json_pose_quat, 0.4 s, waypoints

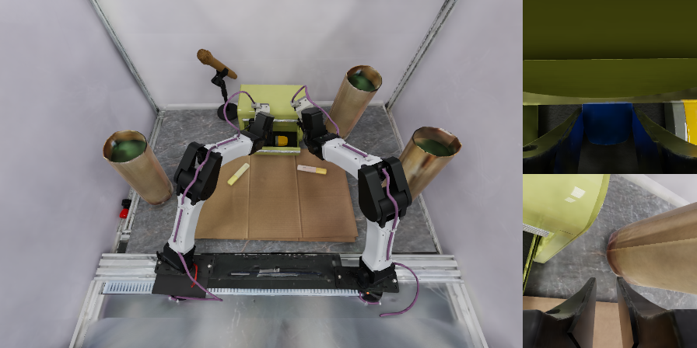R 535 -139 131, 89 -7 -45, 18 -85 49, 21. L 541 79 53, 80 1 -59, 2 -100 1, 43. Camera -98 6 853, 49 7 -87, 8 -100 -3
{"right": {"position": [0.535, -0.139, 0.131], "rotation": [0.173, 0.825, 0.212, 0.495], "gripper": 0.021}, "left": {"position": [0.541, 0.079, 0.053], "rotation": [0.001, -0.893, -0.009, -0.451], "gripper": 0.043}}

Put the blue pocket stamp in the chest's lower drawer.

{"right": {"rotation": [0.173, 0.825, 0.212, 0.494], "gripper": 0.020}, "left": {"position": [0.537, 0.080, 0.052], "rotation": [0.002, -0.895, -0.009, -0.446], "gripper": 0.056}}
